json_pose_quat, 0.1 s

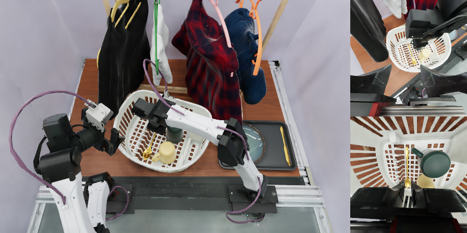R 251 102 127, 45 1 -89, -30 -94 -16, 19. L 156 240 305, 72 -51 -47, -57 -82 0, 86. Camera -151 30 965, 48 0 -88, 1 -100 1
{"right": {"position": [0.251, 0.102, 0.127], "rotation": [0.045, -0.959, 0.165, -0.225], "gripper": 0.019}, "left": {"position": [0.156, 0.240, 0.305], "rotation": [0.153, 0.817, -0.259, 0.491], "gripper": 0.086}}

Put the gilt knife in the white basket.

{"right": {"position": [0.235, 0.081, 0.167], "rotation": [0.078, -0.945, 0.162, -0.271]}, "left": {"gripper": 0.087}}
